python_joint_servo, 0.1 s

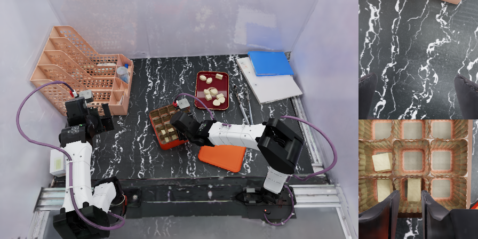R joints 59 99 62 -13 26 29, 267 29 74, 67 27 -69, 36 -93 -1, 26. L joints 14 51 51 -45 -1 0, 241 365 177, 68 17 -71, 24 -97 0, 92. Camera -195 21 954, 51 2 -86, -1 -100 -3
right.servo_j([1.034, 1.735, 1.085, -0.223, 0.453, 0.511])
right.gripper.move(0.026)
left.servo_j([0.237, 0.898, 0.886, -0.780, -0.011, -0.004])
left.gripper.move(0.092)

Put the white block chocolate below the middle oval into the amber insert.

right.servo_j([0.977, 1.622, 1.079, -0.198, 0.409, 0.451])
right.gripper.move(0.025)
